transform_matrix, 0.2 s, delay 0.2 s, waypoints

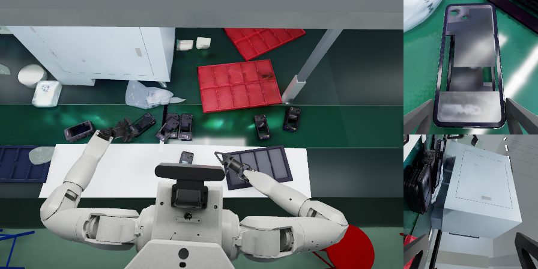R 399 -105 156, 50 87 6, -25 7 97, 89. L 553 408 52, 52 -48 -71, -71 -71 -3, 72. Camera 21 -26 1413, 36 1 -93, 6 -100 2
right matrix: -0.833 -0.246 0.496 0.399 0.495 0.069 0.866 -0.105 -0.247 0.967 0.064 0.156; gripper: 0.089
left matrix: 0.487 -0.705 0.515 0.553 -0.518 -0.708 -0.480 0.408 0.704 -0.033 -0.710 0.052; gripper: 0.072

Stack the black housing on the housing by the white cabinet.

right matrix: -0.834 -0.243 0.495 0.399 0.494 0.072 0.867 -0.105 -0.247 0.967 0.060 0.156; gripper: 0.090
left matrix: 0.486 -0.704 0.517 0.552 -0.515 -0.709 -0.481 0.408 0.706 -0.032 -0.708 0.038; gripper: 0.062
